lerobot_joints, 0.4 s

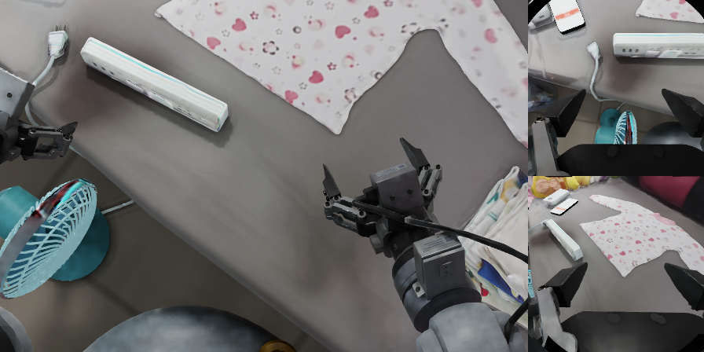R joints -52 55 -14 120 29 -41 -5, 404 69 169, 49 69 -54, 81 -58 -1, 98. L joints 135 -53 -72 -133 -61 37 -12, 225 444 108, 54 9 -84, 17 -99 0, 98. Camera 163 46 1149, 15 11 -98, 58 -81 0
{"right_j1.pos": -52.1, "right_j2.pos": 55.0, "right_j3.pos": -13.7, "right_j4.pos": 120.2, "right_j5.pos": 28.6, "right_j6.pos": -41.4, "right_j7.pos": -4.8, "right_grip.pos": 100, "left_j1.pos": 135.4, "left_j2.pos": -53.0, "left_j3.pos": -71.5, "left_j4.pos": -132.8, "left_j5.pos": -61.1, "left_j6.pos": 36.7, "left_j7.pos": -12.1, "left_grip.pos": 100}

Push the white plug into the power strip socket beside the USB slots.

{"right_j1.pos": -32.0, "right_j2.pos": 56.5, "right_j3.pos": -31.9, "right_j4.pos": 112.5, "right_j5.pos": 37.9, "right_j6.pos": -41.6, "right_j7.pos": -4.4, "right_grip.pos": 100, "left_j1.pos": 139.2, "left_j2.pos": -50.0, "left_j3.pos": -72.1, "left_j4.pos": -132.8, "left_j5.pos": -63.9, "left_j6.pos": 33.2, "left_j7.pos": -14.2, "left_grip.pos": 100}
